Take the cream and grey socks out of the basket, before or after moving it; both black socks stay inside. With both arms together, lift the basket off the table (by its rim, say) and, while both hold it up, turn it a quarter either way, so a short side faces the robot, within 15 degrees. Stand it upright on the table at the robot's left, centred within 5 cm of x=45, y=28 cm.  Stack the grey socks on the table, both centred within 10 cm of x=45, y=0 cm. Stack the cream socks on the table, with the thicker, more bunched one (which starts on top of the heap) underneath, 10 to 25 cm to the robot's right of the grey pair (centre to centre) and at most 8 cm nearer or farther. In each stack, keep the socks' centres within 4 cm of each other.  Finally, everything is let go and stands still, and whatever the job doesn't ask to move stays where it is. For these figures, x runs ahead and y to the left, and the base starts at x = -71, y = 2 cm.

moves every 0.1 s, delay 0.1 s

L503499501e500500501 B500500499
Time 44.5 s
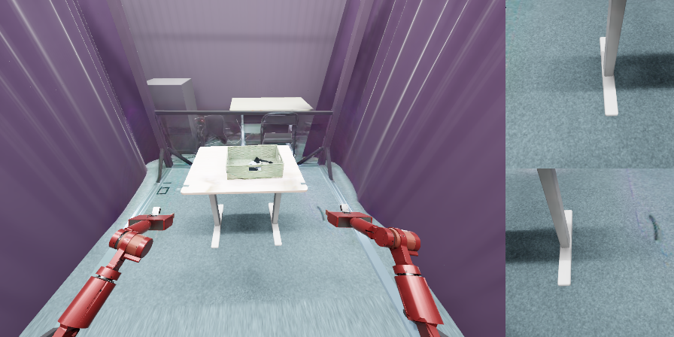C535 R600662387496558582600504502074e608641258 L397667384497560580600503502074e395640257 E500536

R503499500 L512496505500503499500e500498505
R503499500 L524492509501507498500e500496510
R502499500 L535487513501509498500e500494514
R502499501 L545483515501511498500e500492520
R502499501 L554479515502514498500e499489523
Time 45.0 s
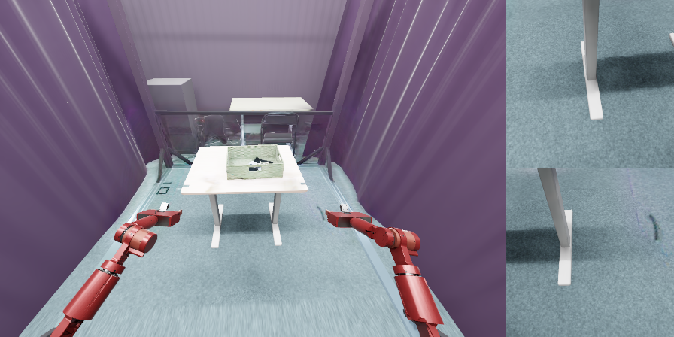C535 R600662387496558582600504502074e608641258 L412661389509559580599501488074e394637263 E500536

L561476513501517499500e499487526
L566475510501519500500e499483530
L569474506501520501500e499481531
L570475501500521502500e500478533
L570477496500522502500e500475534
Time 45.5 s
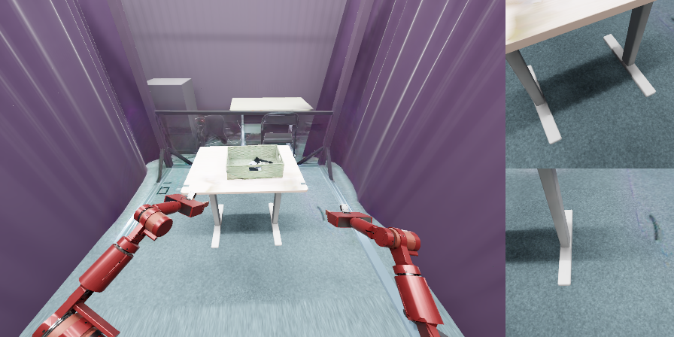C535 R600662387496558582600504502074e608641258 L444650393534559573589504455074e393629276 E500536

L565481490499522504500e499472532
L560485484498522506500e500469532
L554489480498522506500e500467531
L544493478497521507500e500465529
L535497476496519509500e501463527
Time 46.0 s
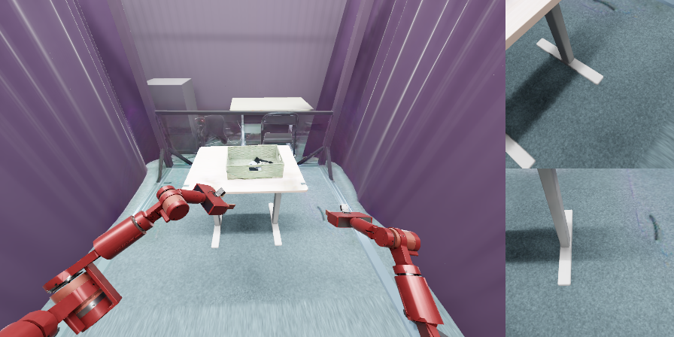C535 R600662386496558582600503502074e608641258 L477643384555566551561510421074e393613293 E500536

L526500476496517509500e501462525
L517502478496516509500e501462522
L508504480495514510500e502462520
L501504482495512510500e502461517
L495503486495510509500e502462515
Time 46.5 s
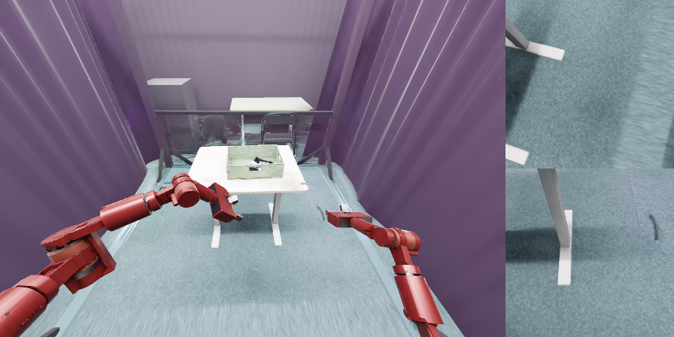C535 R600662387496558582600503502074e608641258 L487645370552582525528511405074e394591306 E500536

L490502489494508508500e502464512
L487501491495506507500e502466510
L485499494495504507500e501468508
L484498496496503506500e502471506
L484496498496501505500e501474504
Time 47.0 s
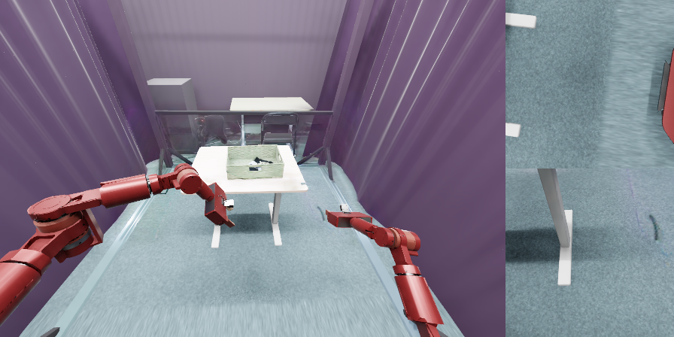C535 R600662387496558582600503502074e608641258 L479647365542590511516505401074e394574311 E500536

L485495500497500504500e501477503
L489495501498500502500e501481502
L491496501498500502500e501485501
L494496501e502490501
L498497501e501494501
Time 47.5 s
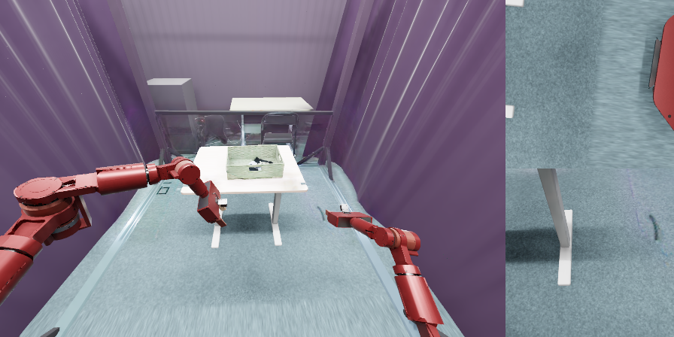C535 R600662387496558582600503502074e608641258 L472645365536593506514501401074e394564313 E500536

Le502498500
hold
L502499500
L502499500
hold
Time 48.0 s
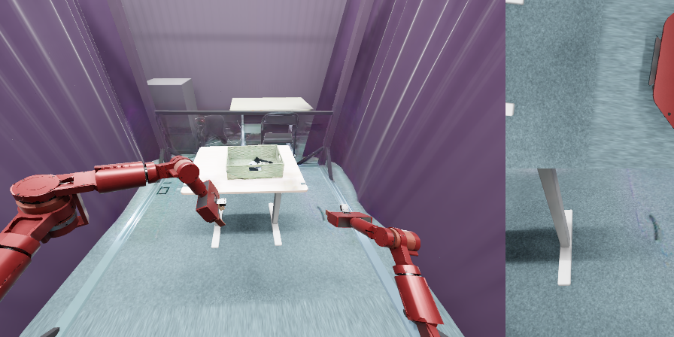C535 R600662387496558582600503502074e608641259 L471645365536593506514501401074e394562313 E500536

hold
R494501500499499500500e499500501
R478501499498495501500e495499505
R456499498496491501500e491498510
R436498495493486501500e487496516
R421496490492481501500e483494520
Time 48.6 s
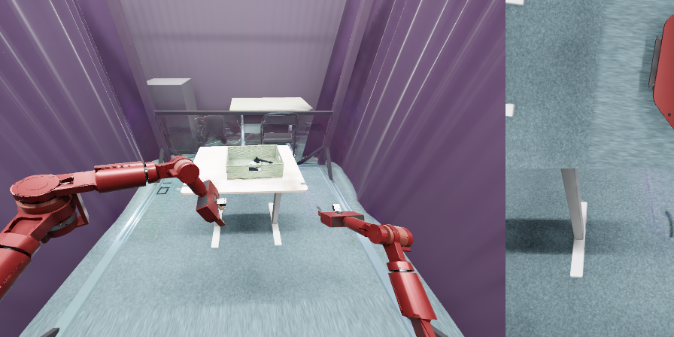C535 R583661385485563577599505515074e605640263 L471645365536593506515501401074e394562313 E500536

R410493482491478500500e480492523
R403490472490474498500e478489526
R402487461490471495500e476487528
R407485450490469492500e475484528
R416484441491467490500e474482528
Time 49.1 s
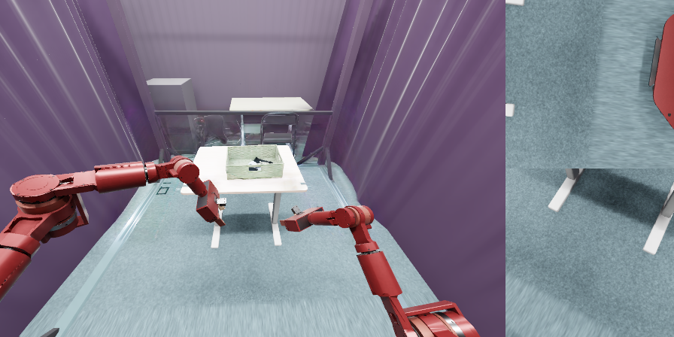C535 R537657369460576551583506556074e594635275 L471645365536593506515501401074e394562313 E500536

R430486434492466487500e474480527
R446487431492466484500e474477526
R464488432494468482500e474476525
R480490436496469480500e476476522
R495492444496472478500e477476520
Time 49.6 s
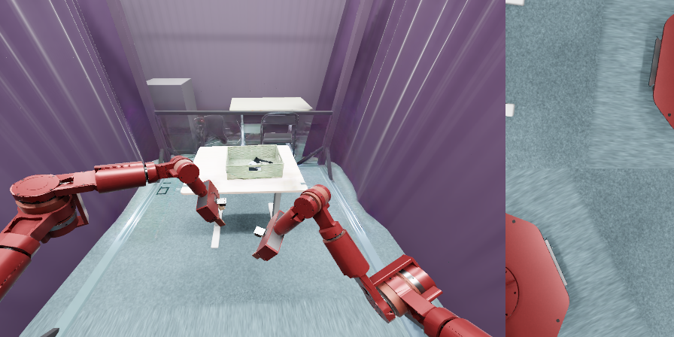C535 R507650329468594510529499596074e580622289 L471645365536593506515501401074e394562313 E500536

R505491453497475479500e479476517
R512491461498478480500e483479513
R516492471499482482500e485482511
R515492479500486485500e488485508
R512493486500491488500e491488506
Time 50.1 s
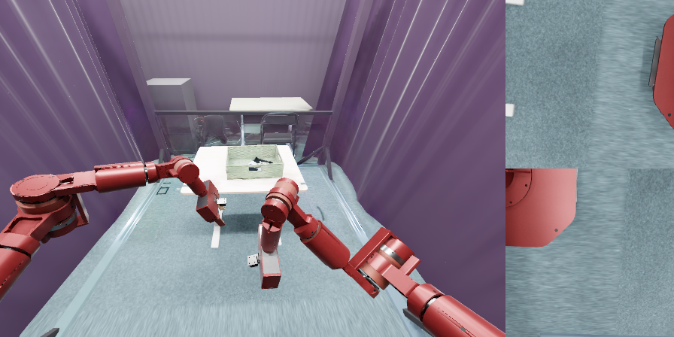C535 R513646311500600501492499600074e571613296 L471645365536593506515501401074e394562313 E500536

R507496493500495493500e494493503
R503499498500498498500e498498501
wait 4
B505500500
B510501499
B515501499
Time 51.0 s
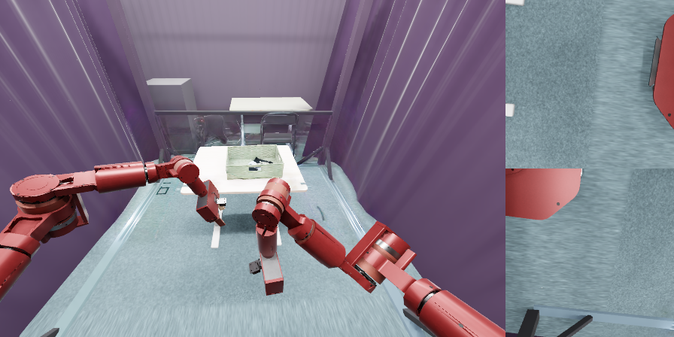C535 R515645308508600501486500599074e569610298 L471645365536593506515501401074e394562314 E500536

B518501499
B519501499
B519501499
B519501499
B519502499
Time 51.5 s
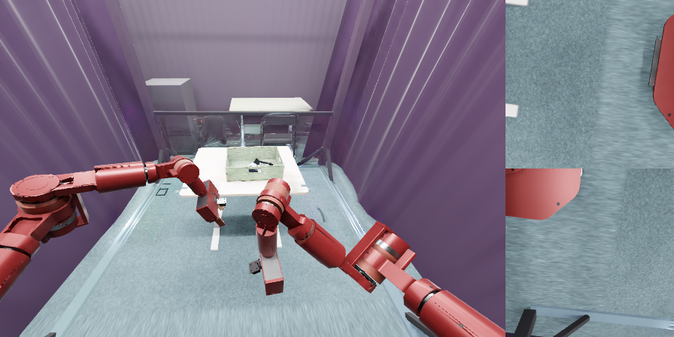C536 R514646310508600501486500599074e567611299 L470646367536593506514501401074e392563316 E500536

B519502499
B519502499
B519502499
B519501499
B519501499
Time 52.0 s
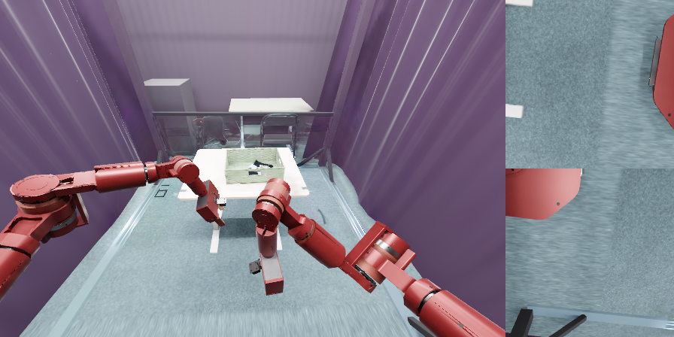C535 R514643311508600501485500599074e567608300 L469643368536593506515501401074e392561316 E500536

B518501499
B518501499
B518502499
B519502499
B519502498
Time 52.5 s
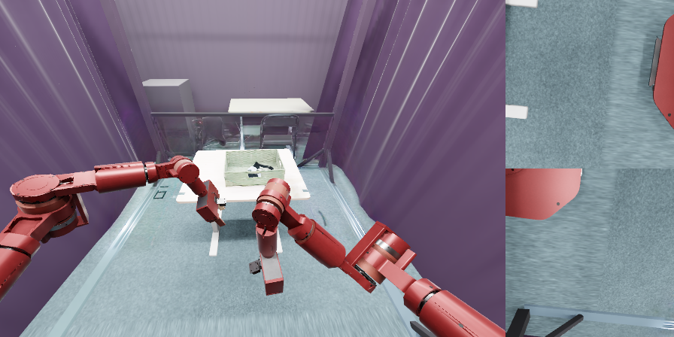C536 R514645309508600501484500599074e568610299 L469645365536593507516501401074e393562312 E500536

B519501499
B519501499
B519501499
B519501498
B519502498
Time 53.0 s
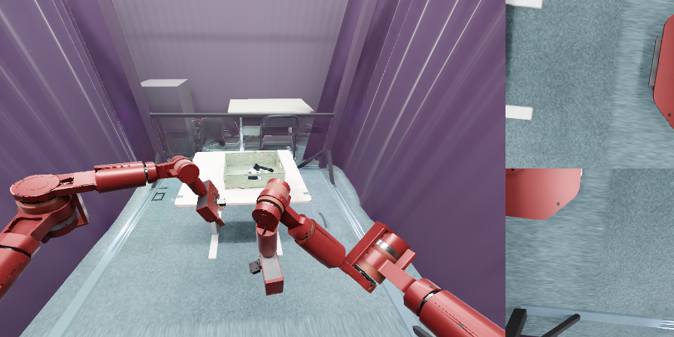C535 R512645309508600501487500599074e565610298 L468645367536593506514501401074e390562316 E500536

B519502498
B519502499
B519502499
B519501499
B518501499
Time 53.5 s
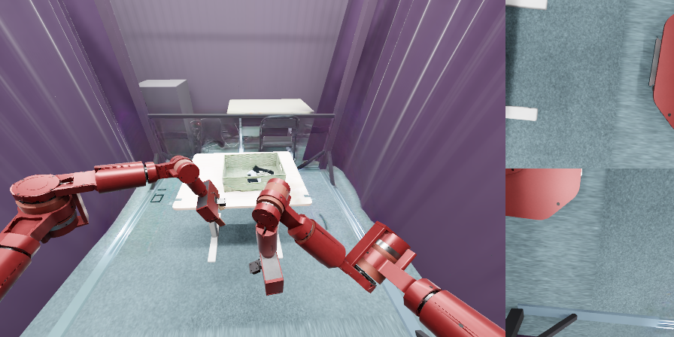C536 R513643309508600501487500599074e566608297 L469644366536593506514501401074e391561315 E500536

B518501499
B518501499
B519502499
B519502499
B519502499
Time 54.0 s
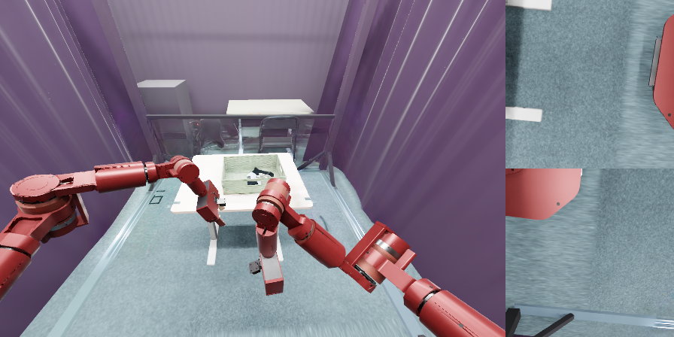C536 R510645310508600501488500599074e564610298 L467645368537593505513501401074e389563317 E500536

B519502499
B519501499
B519501499
B519501498
B519501498
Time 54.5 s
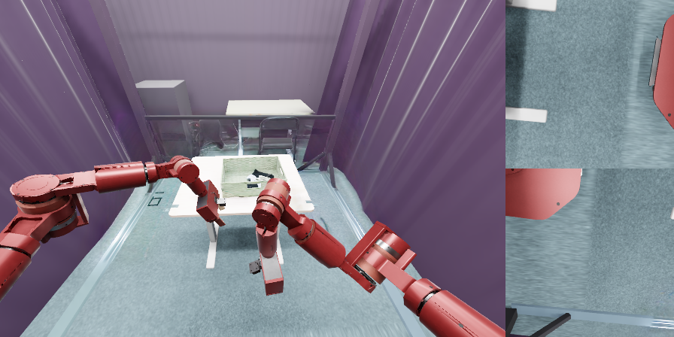C536 R512641310508600501487500599074e566606299 L469642368536593506514501401074e391559316 E500536

B519501499
B519502499
B518502499
B518502499
B518502499
